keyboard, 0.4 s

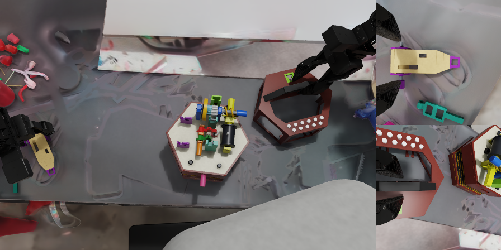R 301 787 372, -49 86 -13, -25 0 97, 34. L -434 875 247, -6 99 15, -91 0 -41, 70. Camera 914, 0 95 31, 100 0 0

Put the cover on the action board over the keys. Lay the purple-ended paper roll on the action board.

R> a2 f3 x34 L> a1 f3 x41
